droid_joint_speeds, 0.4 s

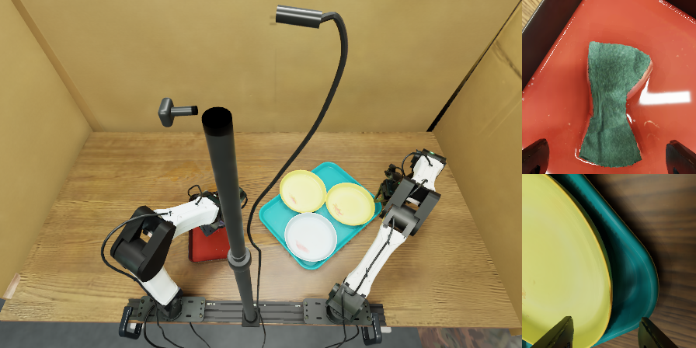R joints -36 140 119 -84 -20 -33, 371 -454 59, 3 40 -92, -9 -91 -40, 35. L joints -33 94 52 -40 -27 -73, 284 153 67, 34 31 -89, 65 -76 -1, 68. Camera -163 -40 994, 57 2 -82, 2 -100 -2

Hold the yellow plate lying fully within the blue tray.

[0.02, 0.00, -0.11, 0.11, -0.01, 0.02, 0.65, 0.04, 0.05, -0.05, 0.12, 0.01, 0.05, 0.28]
